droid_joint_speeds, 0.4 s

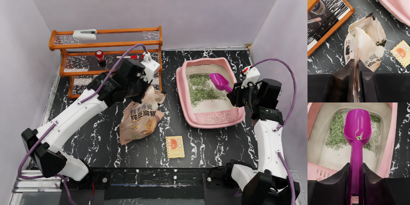R joints -16 58 45 -20 -32 -16, 313 -315 196, 83 30 -47, 32 -95 -2, 20. L joints -44 85 89 -51 -7 -1, 281 60 252, 58 -39 -72, -61 -79 -7, 8. Camera -166 10 934, 51 1 -86, 0 -100 -1

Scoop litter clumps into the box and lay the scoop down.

[0.18, -0.02, 0.04, -0.35, 0.23, -0.08, 1.00, -0.03, 0.12, 0.14, 0.01, -0.04, -0.04, 1.00]
